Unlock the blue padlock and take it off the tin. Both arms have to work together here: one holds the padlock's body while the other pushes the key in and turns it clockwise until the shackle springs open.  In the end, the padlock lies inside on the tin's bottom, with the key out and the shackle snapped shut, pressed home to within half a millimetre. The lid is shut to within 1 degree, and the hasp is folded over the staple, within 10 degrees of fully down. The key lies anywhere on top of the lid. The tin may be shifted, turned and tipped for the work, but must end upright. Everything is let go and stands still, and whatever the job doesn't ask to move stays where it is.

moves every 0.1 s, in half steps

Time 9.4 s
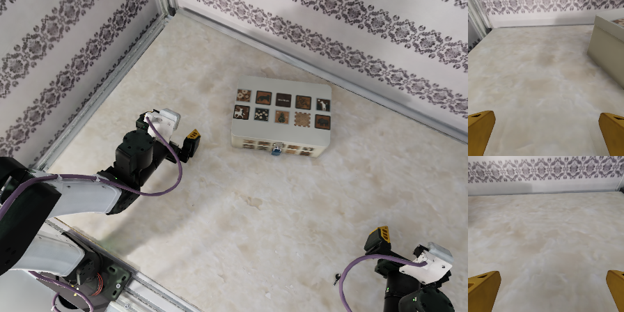C571 R598671264544537582588500453093 L466677335538539584590506457093

R484490488487502509500
R468480475475504517500
R455466467465504523500
R453456466461506525500
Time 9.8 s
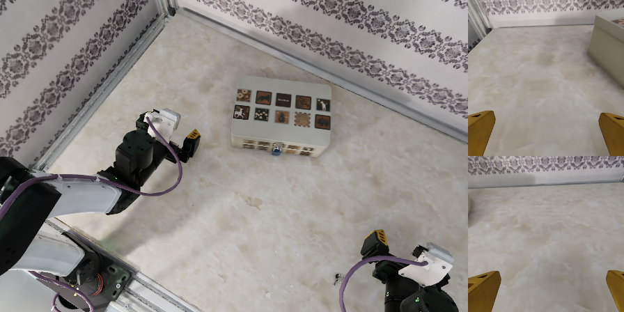C571 R593666262540546579589502454093 L466677335538539584590506457093

R453482454451510529500
R450512440444512533500
R448526432441512534489
R449522430442512532489
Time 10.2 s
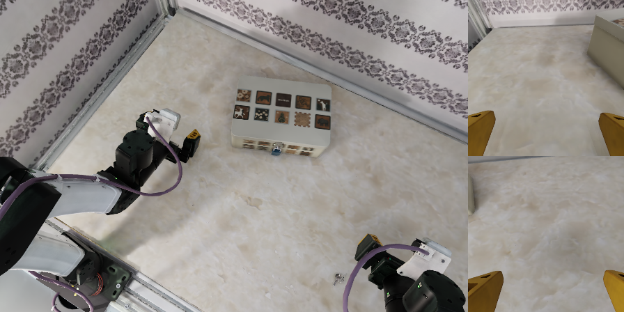C571 R586665257533568565587504451085 L466677335538539584590506457093

R448514432447512528482
R447508434450512528487
R447512434450512528481
R450518433448512527487
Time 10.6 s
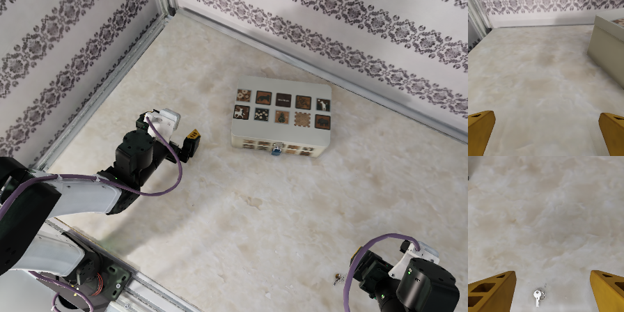C571 R578666251524585547585505448061 L466677335538539584590506457093

R449522435445512527481
R447524434447512528487
R448518437450510528481
R450512440456508525487
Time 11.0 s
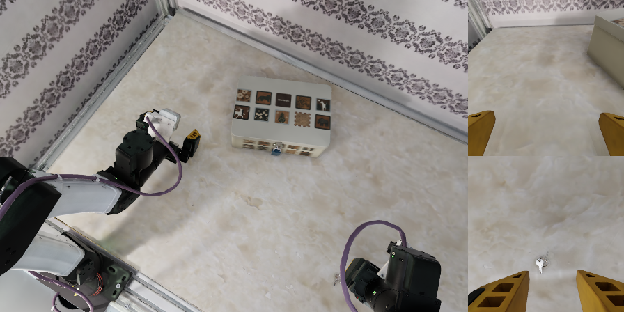C571 R571670244515596525583502444036 L466677335538539584590506457093

R455508448462506523493
R465502462473506516500
R470500465476504516487
R471496470480504513487
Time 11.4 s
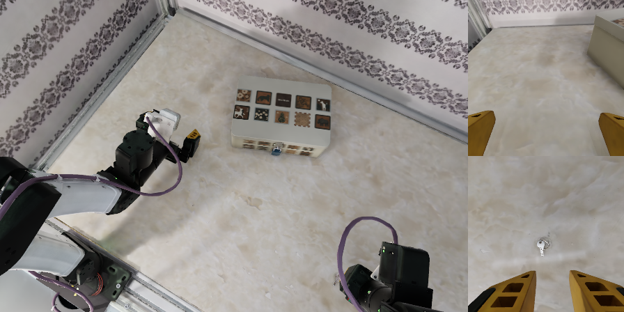C571 R567672240509599514581501441024 L466677335538539584590506457093

R472496473480502513493
R472496473480502513500
R472496473478502512500
R472496473478502512500
